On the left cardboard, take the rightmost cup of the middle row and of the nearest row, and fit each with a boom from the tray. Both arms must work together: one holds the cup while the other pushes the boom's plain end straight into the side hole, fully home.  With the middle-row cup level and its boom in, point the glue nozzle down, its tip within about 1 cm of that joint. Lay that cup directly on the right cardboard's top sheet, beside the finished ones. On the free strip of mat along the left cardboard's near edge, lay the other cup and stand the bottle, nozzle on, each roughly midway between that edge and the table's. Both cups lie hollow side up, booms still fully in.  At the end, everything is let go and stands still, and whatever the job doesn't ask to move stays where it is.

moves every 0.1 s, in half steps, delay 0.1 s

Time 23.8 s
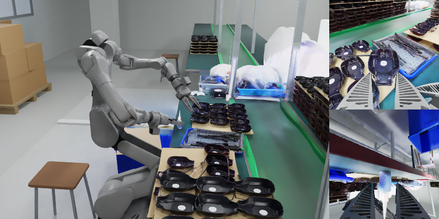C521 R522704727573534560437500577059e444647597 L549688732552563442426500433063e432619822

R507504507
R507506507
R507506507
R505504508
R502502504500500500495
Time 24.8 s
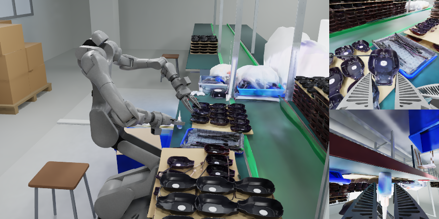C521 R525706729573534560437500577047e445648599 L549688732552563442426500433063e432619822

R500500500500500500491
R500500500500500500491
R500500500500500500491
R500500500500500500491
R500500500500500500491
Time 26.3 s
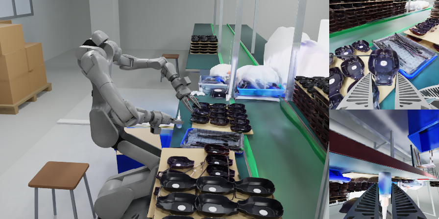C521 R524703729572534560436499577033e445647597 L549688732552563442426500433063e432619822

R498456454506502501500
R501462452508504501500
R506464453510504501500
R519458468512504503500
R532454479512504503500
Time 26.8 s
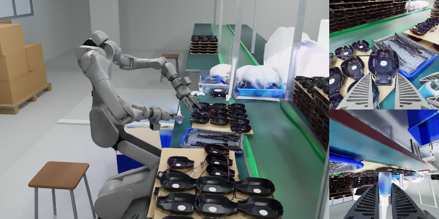C521 R524692720573530561438492578033e441641589 L549688732552563442426500433063e432619822

R545444490514504501500e497490490
R548442493514502501500e499494494
R542450496514502503500
R544452496514504503500
R548446495514504501500
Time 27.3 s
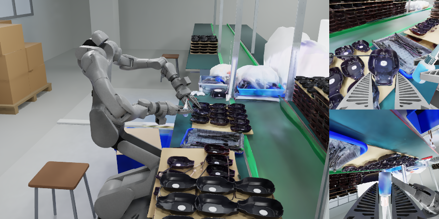C521 R535679718574525562441481578033e441638587 L549688732552563442426500433063e432619822

R550444497514502501500
R550442497514502501500
R550442495514504501500
R550442495514504501500
R548442497512502501500
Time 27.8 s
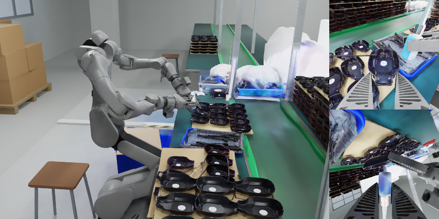C521 R545668717576519563443471577033e444636587 L549688732552563442426500433063e432619822

R530462499543510530500
R512484501574516557500e477536512
R496500502585518568500e463548516
R490512503585516572500
R490510503585516570500
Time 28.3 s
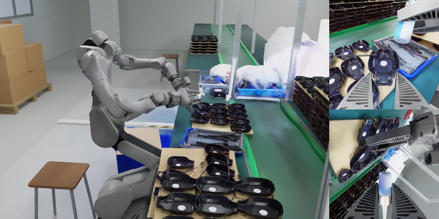C521 R553659716577515562469424557033e443640589 L549688732552563442426500433063e432619822

R494504501585518570500
R492506503585518570500
R490506505587518570500e457554532
R488512505587516572500e450560541
R483518512587514572500
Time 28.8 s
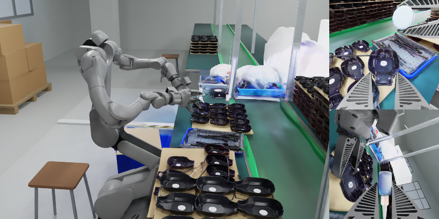C521 R554658715577515562536410477034e435651596 L549688732552563442426500433063e432619822

R485516511585514572500
R487512511585516572500
R512504523564508542500
R538502537541502512500e489538571
R556492539532500501500e509530573
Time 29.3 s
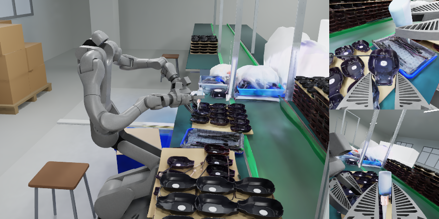C521 R555660718577512563564470429034e426663609 L549688732552563442426500433063e432619822

R558488541532500499500
R558486539532500497500
R556482541532498497500
R531486531520498498500
R525494528516498498500
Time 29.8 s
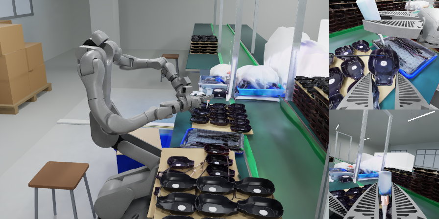C521 R569659724577497564563488423034e430668625 L549688732552563442426500433063e432619822

R525502530518498500500
R523502526516498500500
R512504523510498499500
R506510522508498497500
R504512520506498499500
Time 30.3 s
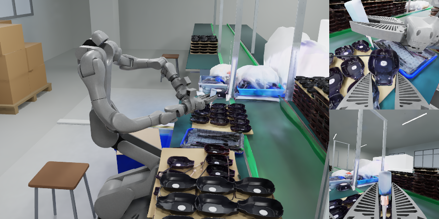C521 R575661729577489562563498422034e433668634 L549688732552563442426500433063e432619822

R502508516506498499500
R499500512
R497502512
R497502510
R497504510
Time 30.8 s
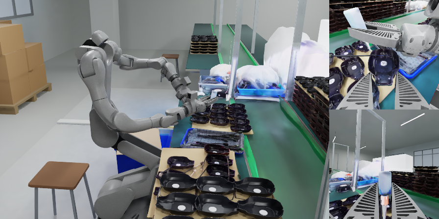C521 R576664730577487562563500422034e434668638 L549688732552563442426500433063e432619822

R497504510
R495504511
R495500511
R495496511
R495494511
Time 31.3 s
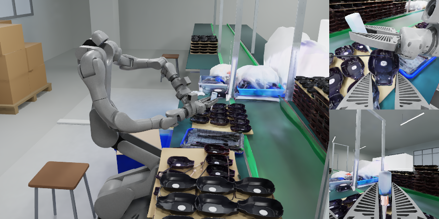C521 R577666730577487562563501422034e434668639 L549688732552563442426500433063e432619822

R495494511
R495494509
R496496504
R498498504e497500508
Re497500508
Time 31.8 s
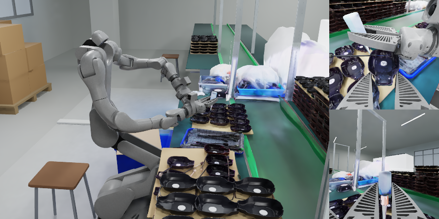C521 R576665732577487563563500423034e435668639 L549688732552563442426500433062e432619822

R502502496
R502504496
R502504496
hold
hold
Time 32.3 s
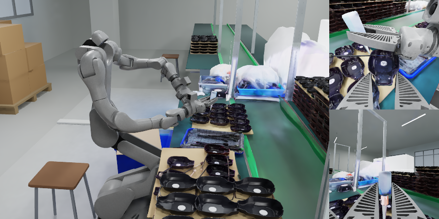C521 R576665732577486563563500423034e434668640 L549688732552563442426500433062e432619822

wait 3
R500490500
R500482500
R493482493
R489492485
R491498485
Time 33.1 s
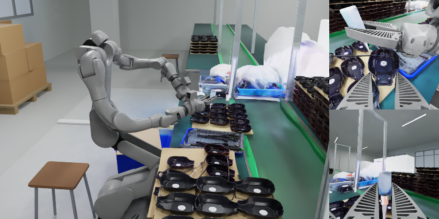C521 R575663732576486563564500423034e434668639 L549688732552563442426500433062e432619822

R495506488
R497510490
R499508494
R499504494
R498504496
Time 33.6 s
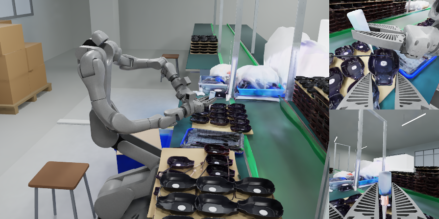C521 R574664730577487563563500423034e432669637 L549688732552563442426500433062e432619822

R496500496
R496498496
R493498495
R495498494
R497498494
